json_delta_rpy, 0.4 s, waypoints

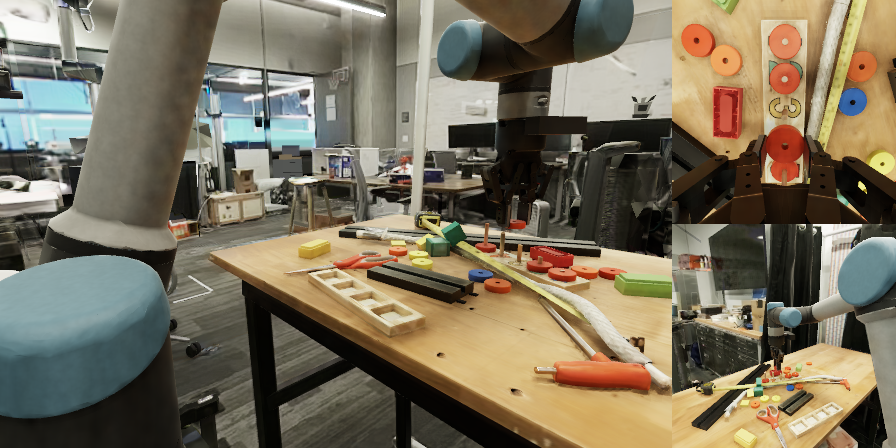R 619 -4 92, -1 0 -100, -94 34 1, 33. Camera -15 -306 218, 62 76 -21, 77 -64 -2

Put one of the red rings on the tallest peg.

{"arm": {"position": {"x": 15.0, "y": 38.8, "z": 0.7}, "rotation": {"roll": -0.1, "pitch": -0.2, "yaw": 0.0}, "grip": 0.00}}
